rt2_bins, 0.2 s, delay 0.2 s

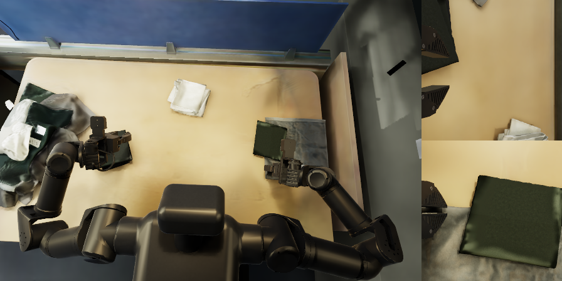R 290 -311 32, 24 18 -95, 0 -98 -19, 8. L 387 337 129, 52 -3 -85, -3 -100 1, 42. Camera 50 -42 1193, 30 0 -96, 4 -100 1

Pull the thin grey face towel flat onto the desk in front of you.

0 128 128 128 128 128 128 255 128 128 128 128 128 128 157
